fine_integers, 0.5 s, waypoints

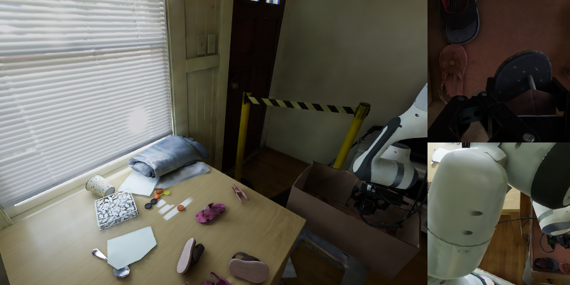R 379 -247 21, -2 -1 -100, 91 42 -2, 66. Camera 176 702 754, 73 -45 -52, -51 -86 3
37940,-24658,2051,-16910,-26349,356,6551

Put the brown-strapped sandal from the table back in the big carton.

39206,-24978,-2661,-18913,-25014,90,2491
